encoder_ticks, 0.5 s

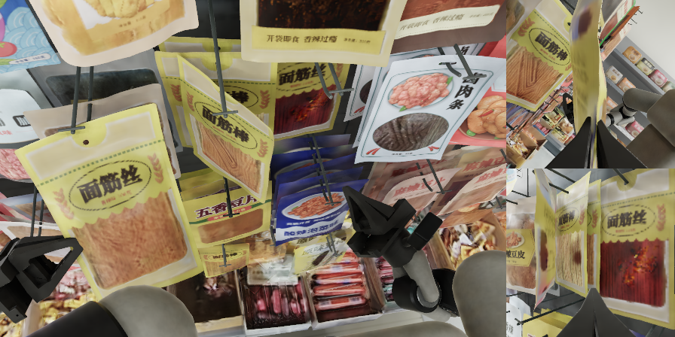R joints 28 79 -29 -136 10 -57 19, 286 -116 1073, 71 55 43, 61 -79 0, 0. L joints -45 115 -85 -117 101 -13 -98, 233 264 1178, 28 -93 24, -74 -5 67, 4. Camera 19 85 1689, 48 -9 -87, -18 -98 0
2361,2942,1723,497,2160,1398,2262,0,1539,3359,1078,716,3193,1897,935,4

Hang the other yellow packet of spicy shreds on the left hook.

2361,2942,1723,497,2160,1398,2263,0,1542,3342,1094,724,3207,1909,943,0
